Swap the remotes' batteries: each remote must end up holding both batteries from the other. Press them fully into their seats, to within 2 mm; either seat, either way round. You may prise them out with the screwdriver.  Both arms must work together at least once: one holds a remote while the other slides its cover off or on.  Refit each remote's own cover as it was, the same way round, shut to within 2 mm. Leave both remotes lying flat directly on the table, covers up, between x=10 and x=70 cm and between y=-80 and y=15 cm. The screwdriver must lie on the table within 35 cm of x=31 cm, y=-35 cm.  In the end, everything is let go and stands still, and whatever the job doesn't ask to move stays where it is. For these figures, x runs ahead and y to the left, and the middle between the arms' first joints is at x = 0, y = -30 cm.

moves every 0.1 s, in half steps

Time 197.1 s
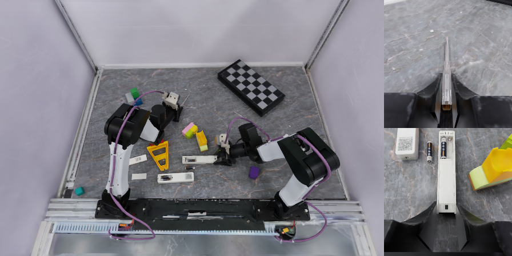C560 R515734345410543500501502600029 L478734415547520586588501452013

L496506497
L496506497
L497506499
L497506499
L497506499
L497506499
L497506499
L497506499
L497506499
L497506499
L499506498
L497470499
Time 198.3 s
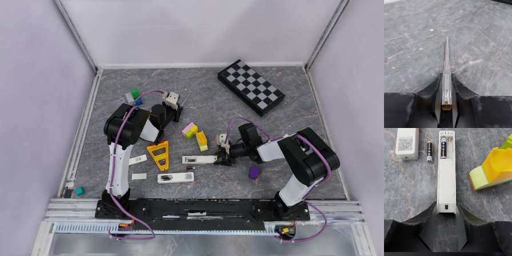C560 R515734345410543500501502600029 L478734415547521586588501452013

L497434499
L512406496487500500490
L527382500480502496490
L547360505475504490490
L550368520489504487490
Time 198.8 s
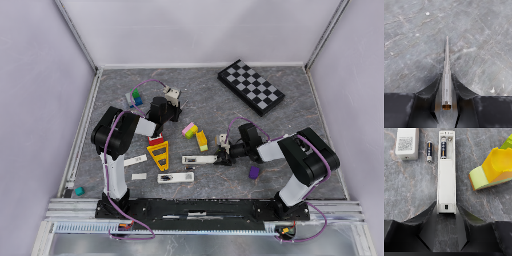C560 R515734345410543500501502600029 L478730408544545578588495453014

L557354525489504483490
L547368532504502482490
L555352529497502481490
L552356532510502479490
L548360539519502479490
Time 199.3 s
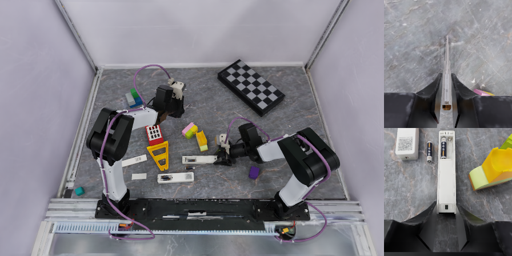C560 R515734345410543500501502600029 L481726404542563565589487456014

L543370546530502476490
L553354543520502477490
L552350550523502475490
L553352552526504476490
L547364555534504474490
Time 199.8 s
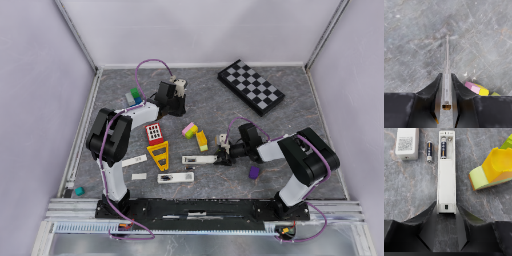C560 R515734345410543500501502600029 L482724401540571558590484458014

L544370556538504474490
L546364566544504471490
L548362570547504472490
L547366568545504473490
L552366546524504477490
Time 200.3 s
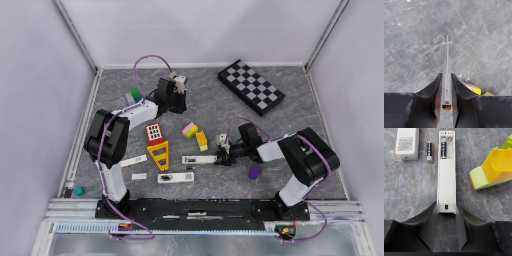C560 R515734345410543500501502600029 L484718402542568560589482458014

L553382516501502484490
L547410483476500492490
L539442452457500499490
L525474429445498507490
L515496419438496511490
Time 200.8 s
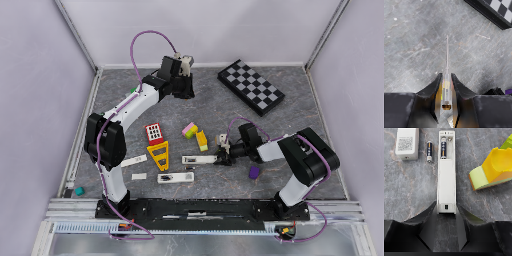C560 R515734345410543500501502600029 L494692400548569554587472459014

L508518413434494515490
L504540409429492520490
L499552404428492522490
L497550401429490524490
L494546398434490524490
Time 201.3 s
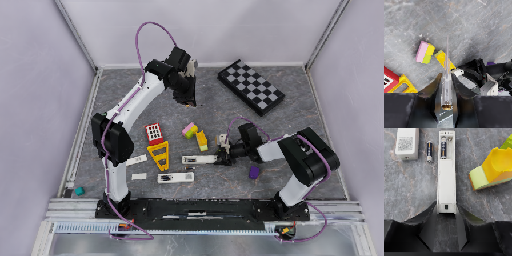C560 R515734345410543500501502600029 L495687382540587527590467473014

L490544400436488525490
L491546428452492520490
L488550432453490521490
L488552432453490523490
L494550447461492520490
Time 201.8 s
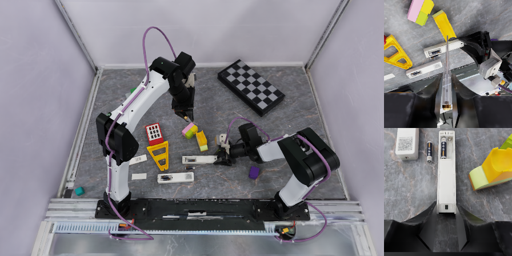C560 R515734345410543500501502600029 L492687366529596503595472486014

L493552441462492521490
L490554436460490522490
L490556445465490520490
L485566434461490524490
L481566431462490526490
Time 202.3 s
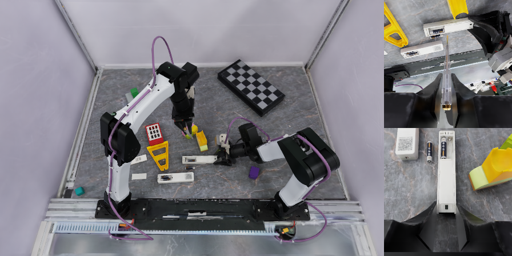C560 R515734345410543500501502600029 L490691354519597485598480496014

L480560434465492524490
L486546453475494517490
L493532477487496509490
L496538493494496505490
L498548496
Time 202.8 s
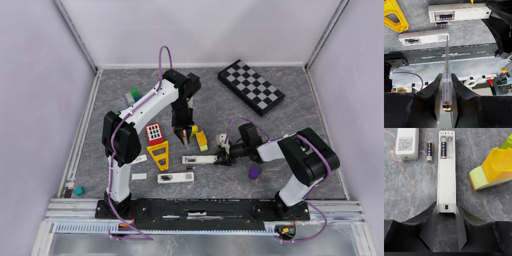C560 R515734345410543500501502600029 L488695347511596474599488500014

L499558498
L502552504
L506548508
L506546508
L504546507
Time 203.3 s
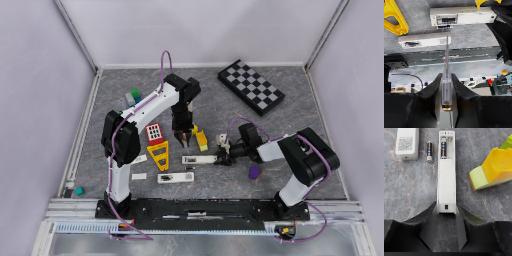C560 R515734345410543500501502600029 L488700346510596473599489501014

L503548505
L503546505
L503546505
L502542504
L502536504
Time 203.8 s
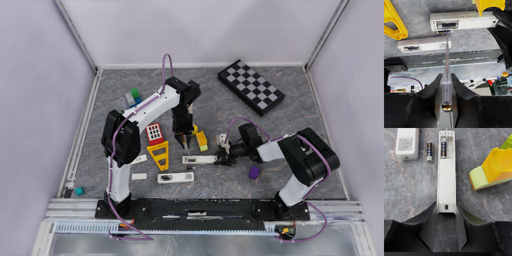C560 R515734345410543500501502600029 L488703346511596473599489501014

L502532504
L502528504
L501528502
L500528500
L498524501
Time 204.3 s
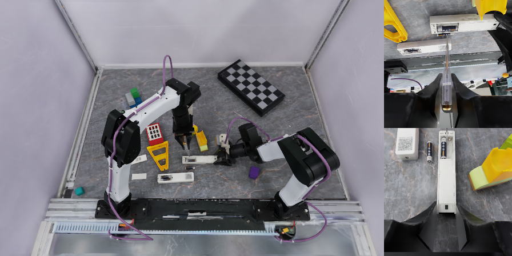C560 R515734345410543500501502600029 L488705346511596473599489501014

L501516502
L502510504
L501508502
L498506501
L497506499
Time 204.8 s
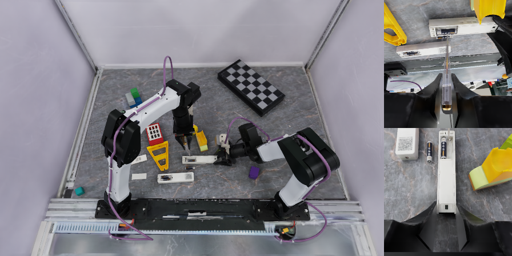C560 R515734345410543500501502600029 L488706347511596474599488501014

L496504497
L496504497
L497504499
L497504499
L496504497
L497504499
L497504499
L497504499
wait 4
L502500495497500499490
L504502489495502498490
L503506487
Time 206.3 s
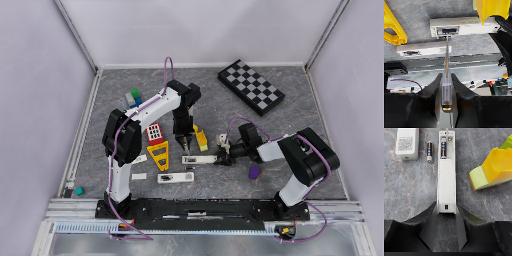C560 R515734345410543500501502600029 L488707346510596473599490501014

L504510487495502498490
L505510488
L507506492
L509504496
L510502497
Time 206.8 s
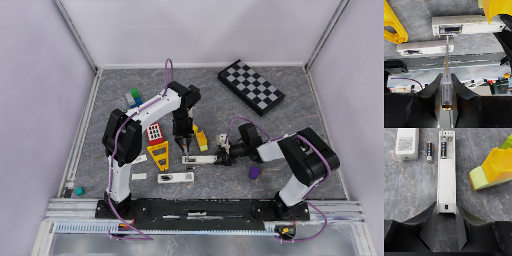C560 R515734345410543500501502600029 L487708345509595470600491502014

L510502497
L511502499
L509502500
L507502501
L504502500
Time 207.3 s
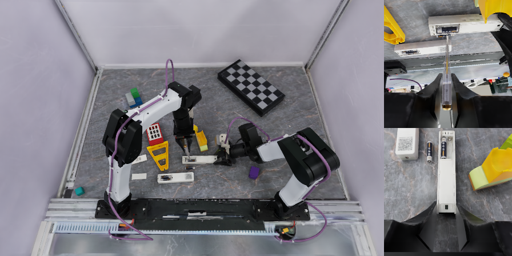C560 R515734345410543500501502600029 L489708345511595470599489501014

hold
hold
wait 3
L498506501
L496512500
L496518500
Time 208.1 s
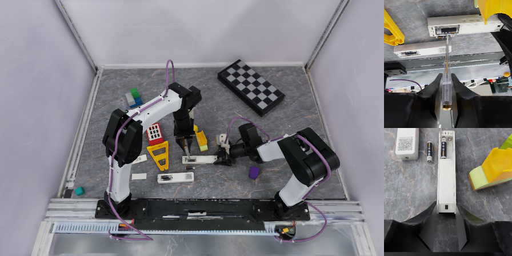C560 R515734345410543500501502600029 L488709344511595470599489501014

L496520502
L498512505
L499510507
L497510508
L496510509
L497510508
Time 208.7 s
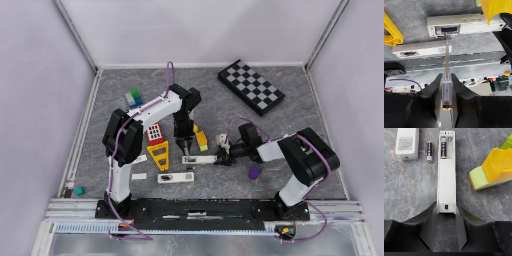C560 R515734345410543500500502600029 L489710343511594468599488501014

L496510509
L496510504
L494512501
L494510501
L498504505505500502490
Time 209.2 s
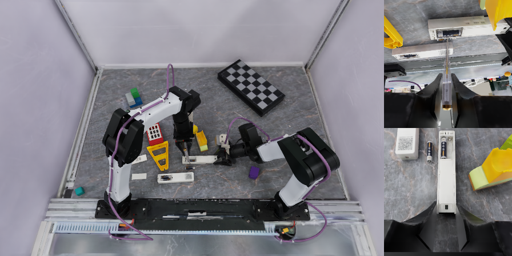C560 R515734345410543500500501600029 L488712343511594468599488501014

L498498510508500503490
L496502511507500505490
L495508512508500507490
L494512514508500507490
L491510513506486508490
L491508513504472509490
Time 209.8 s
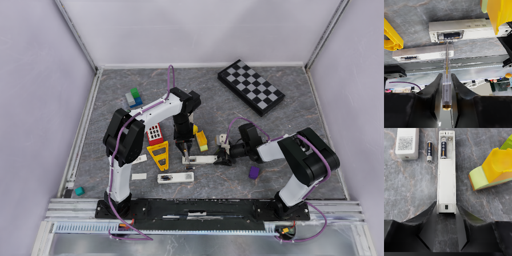C560 R515734345410543500500501600029 L488714343510594468599490502014

L494502514507488505490
L500492513510508502490
L503490514511526499490
L504490518514538497490
L502490517512520501490
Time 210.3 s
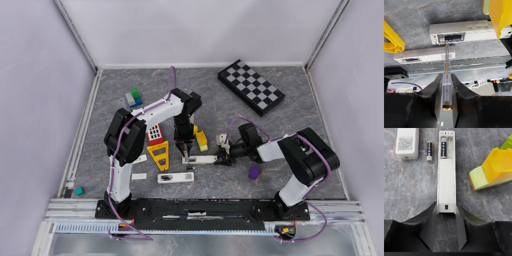C560 R515734345410543500500501600029 L488715343509594468599490496014

L498490514508496503490
L493492517504474504490
L492492515503462505490
L494492514506480504490
L497492513510500502490
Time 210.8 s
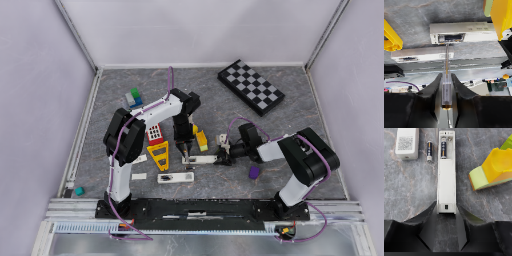C560 R515734345410543500500501600029 L488715343510594467599490504014

L497490513510508502490
L496490515510508502490
L496490515511506504490
L498490514511504504490
L498490514511504504490
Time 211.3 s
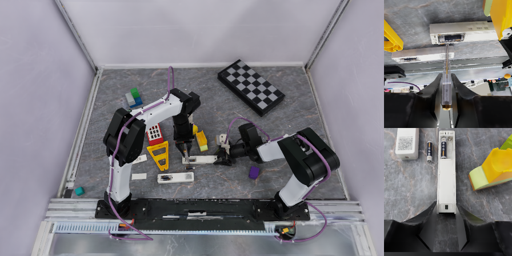C560 R515734345410543500500501600029 L488715343510594467599490502014

L499490516511504504490
L498490514511502504490
L498492514508502503490
L498494514506500499490
L500494513
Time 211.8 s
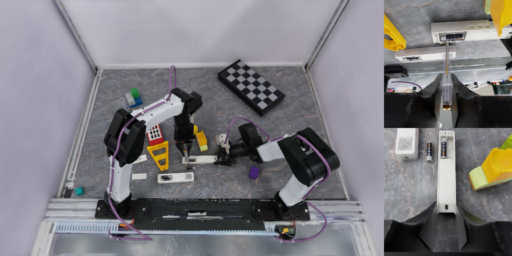C560 R515734345410543500500502600029 L488714343507595469600492499014

L502498513
L503498510
L503498510
L502498508
L502498508
L502498508
L502498508
L501498506
L503500505
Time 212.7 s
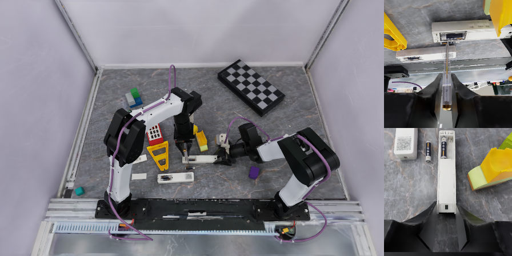C560 R515734346410543500501501600029 L487714343507595470600492499014

L502500504
L504500503
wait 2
L504494494501498497490
L502488486502498495490
L504476480502498495490
L505466478502498495490
R500500496 L504454476500498496490
R500500496 L504448471497498499490
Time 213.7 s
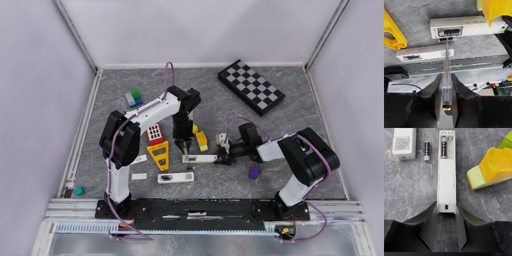C560 R515734346410544501502501600029 L488710344511596475599489499014

R500500496 L504458471
R500500496 L503468470492498502490
R500500496 L496480460487498504490
R500500496 L493490454483498506490
L496492460483498506490
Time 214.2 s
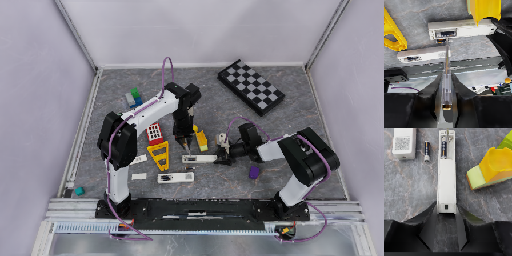C560 R515734346410544501502501600029 L489707347513597481599487499014

L496492464483498506490
L496492470485500505490
L496498473485500505490
R500500496 L496504475485500505490
L495510471485500505490
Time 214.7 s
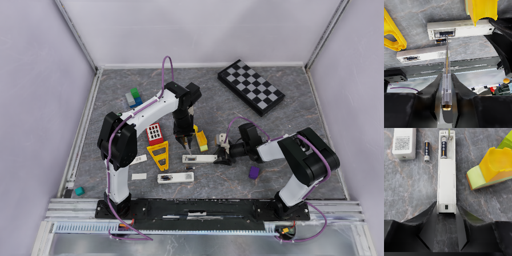C560 R515734346410544501502501600029 L489706348513597482599486499014

L495510471483500506490
L495510471483500506490
L494510470483500506490
L494510470483500506490
L494510470483500506490
L494510470483500506490
L495510471485500505490
L497508477487500504490
L499506480490500503490
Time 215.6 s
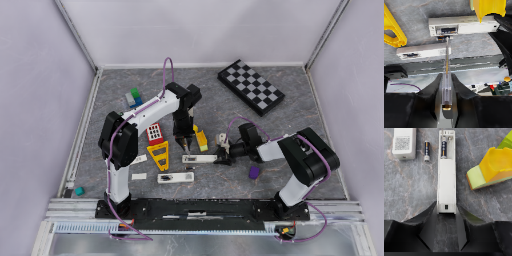C560 R515734346410544501502501600029 L488707346511597478599488500014

L498504487494500501490
L499502494
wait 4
L502502508
L502506513500498500490
L502506513
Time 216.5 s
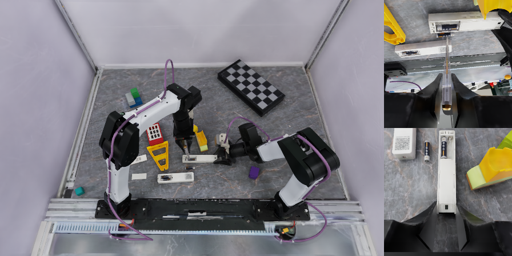C560 R515734346410544501502501600029 L488708344510596474599489500014

L502508517
L504506522502496499490
L506500521
L505498520
L505492520505498497490
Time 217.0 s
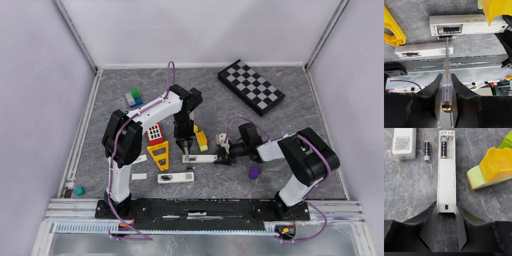C560 R515734346410544501502501600029 L488710344509596472600491501014

L506490521507498496490
L506490521507498496490
L505490520507498496490
L504492516505498497490
L501498511
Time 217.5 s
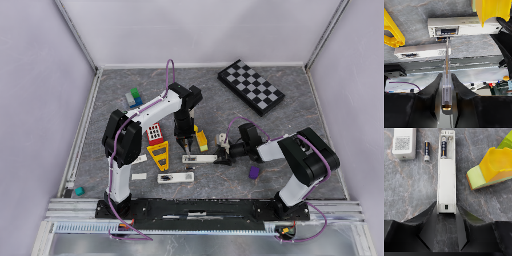C560 R515734346410544501502501600029 L489709346510596474599490501014

L501500506
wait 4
L499504503
L499508503
L500510504498500501490
L500514504
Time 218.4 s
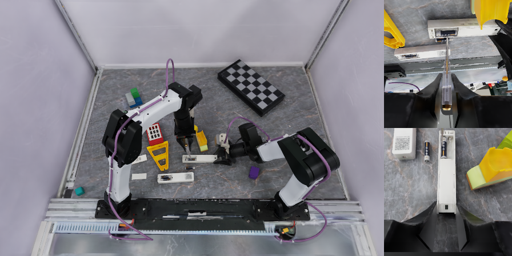C560 R515734346410544501502501600029 L489709346510596474599490502014

L500514504497500504490
L500514504
L501510506
L500510504
L500510504
L500510504
L500510504
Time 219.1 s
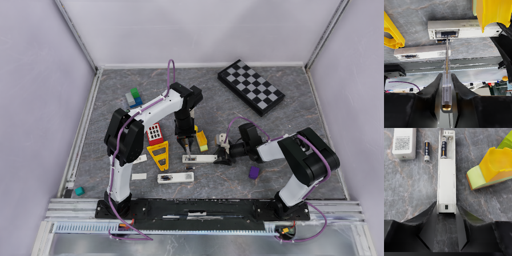C560 R515734346410544501502501600029 L489710346509596472600491502014

L500508504
L501508506
L501506506
L500504504
L499504503
L499504503
L499504503
L499504503
L499504503
L499504503
L499504503
L499504503
L499504503
L499504503
L496510502501502502490
L494514501503506501490
L491520500503508501490
L488526499504508503490
L488526499504508503490
